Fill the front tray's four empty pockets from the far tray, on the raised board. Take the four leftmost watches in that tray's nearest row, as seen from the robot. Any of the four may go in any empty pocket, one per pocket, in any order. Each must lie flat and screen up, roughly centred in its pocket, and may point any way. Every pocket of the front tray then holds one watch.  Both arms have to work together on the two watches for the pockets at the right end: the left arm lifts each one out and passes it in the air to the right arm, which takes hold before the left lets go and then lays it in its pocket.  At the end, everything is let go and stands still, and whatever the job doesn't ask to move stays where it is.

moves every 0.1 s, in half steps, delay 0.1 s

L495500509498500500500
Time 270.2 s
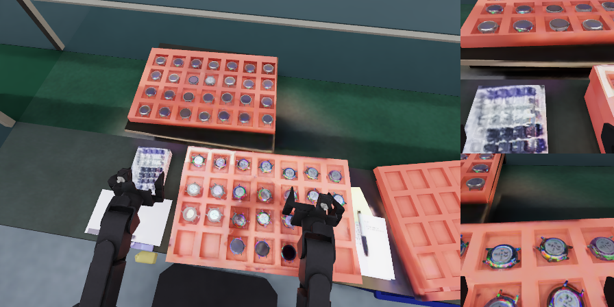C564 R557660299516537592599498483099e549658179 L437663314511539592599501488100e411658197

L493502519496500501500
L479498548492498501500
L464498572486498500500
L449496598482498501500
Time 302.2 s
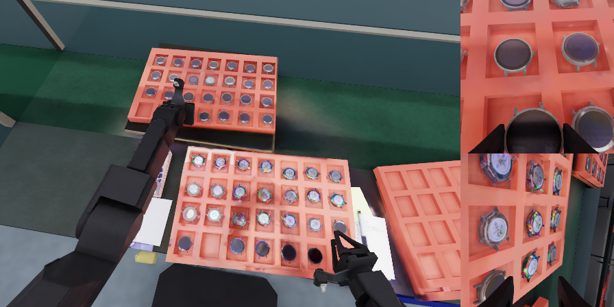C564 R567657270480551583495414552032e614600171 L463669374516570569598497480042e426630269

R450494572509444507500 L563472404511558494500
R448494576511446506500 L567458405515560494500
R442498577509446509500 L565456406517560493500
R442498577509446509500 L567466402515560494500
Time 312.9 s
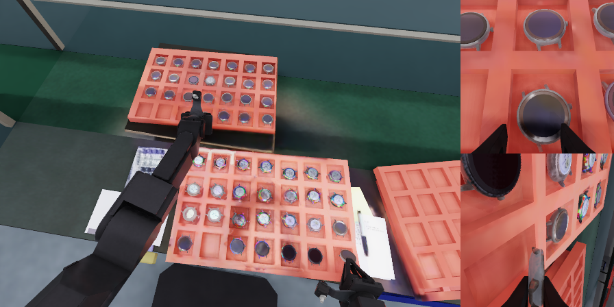C564 R580671254514557581509418557010e614598167 L473676371505570572600501492040e437630269

R500510500 L509512495498500498505
R502510500 L512512496e499492508
R500506500 L512512500e500486512
L506514501497504505500
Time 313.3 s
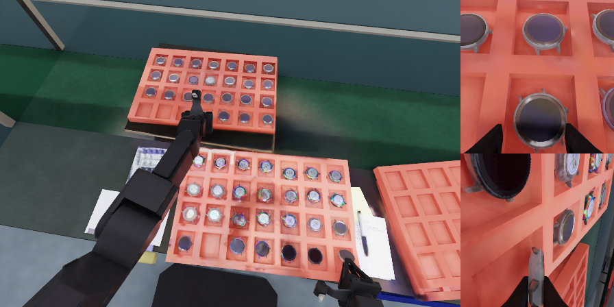C564 R580673254514557581509418557010e614600167 L475676372506569572600499493045e437629270

L503512504
L503508508
L503508508
L505508505
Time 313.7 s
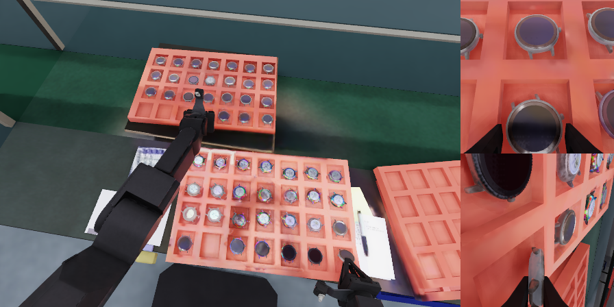C564 R580673254514557581509418557010e614600166 L475677374506570571600500491045e438626273

L504508501
L502508500
L502508498
L504508497
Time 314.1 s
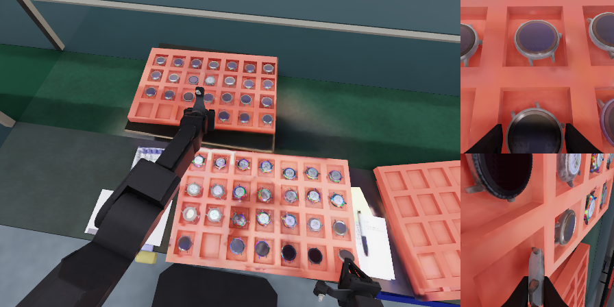C564 R580673254514557581509418557010e614600166 L476677375506570571600501491045e439623275

L503508495
L503508495
L503508495
L503508493
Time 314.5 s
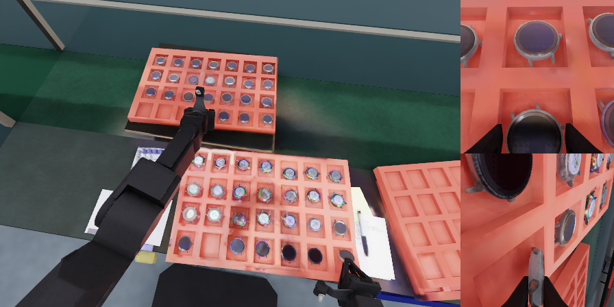C564 R580673254514557581509418557010e614600166 L476677376506570571600501491045e440623275

L501508496
L501504496
L499506496
hold
L502504498
L500506498
L500508498
L500510498
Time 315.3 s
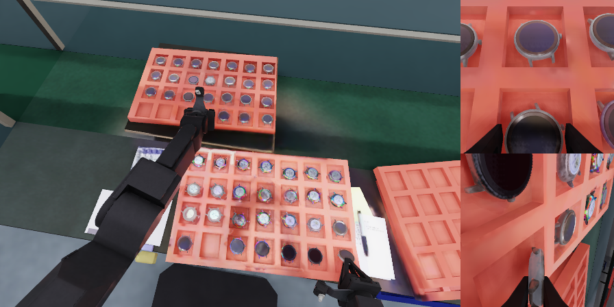C564 R580673254514557581509418557010e614600166 L476677376506570571600500491045e440623275

L500508498498500500495
L497510496498500500495
L498506498500500500490
L500504498500500500491
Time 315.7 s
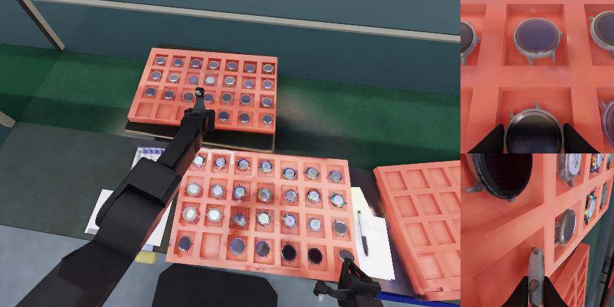C564 R580673254514557581509418557010e614600166 L476678376506570571600500491042e440622275

L500504498498500500492
L500500500500500500495
L500500500500500500505
hold
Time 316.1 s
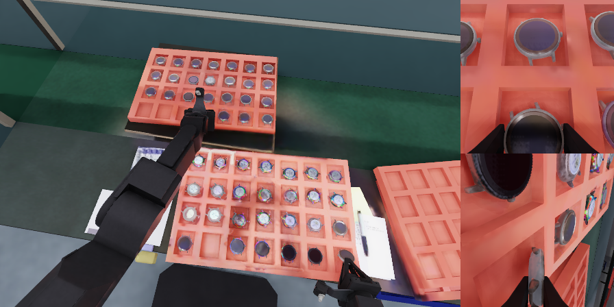C564 R580673254514557581509418557010e614600166 L476678376506570571600500492042e440622275

hold
L500502500
L500502498
L498504498
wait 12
R500500500500498500514 L498494502
R500500500500498500511 L495486507
R502500500500500498507 L499462504
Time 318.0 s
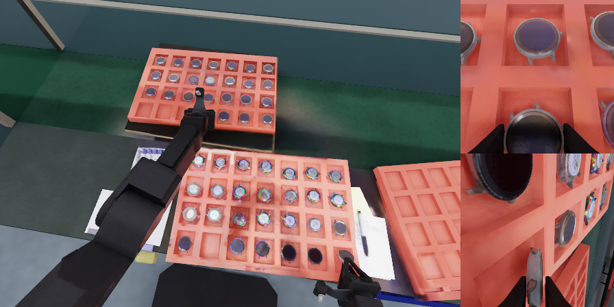C564 R580673254513557581509418557017e614600167 L476678376506570571600500492042e440623275

L502440502
R501500496 L508440469508504501500
R501500490 L513444437510506503500
R499504482 L527454403514510498500
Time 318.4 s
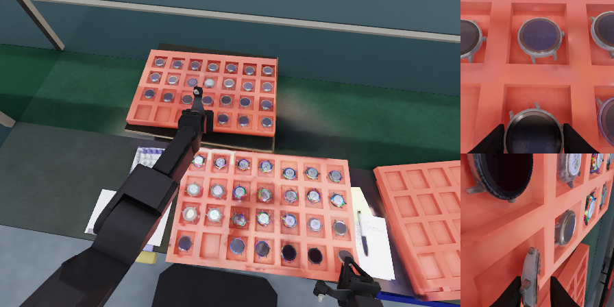C564 R580673254514557581509418556021e614600166 L475675369505575566600500493042e437629269

R497506478 L529456391514510498500
R498512470 L528454385514510498500
R498508470 L528448387514510496500e462554421
R497504466 L528444385514508496500e465544424
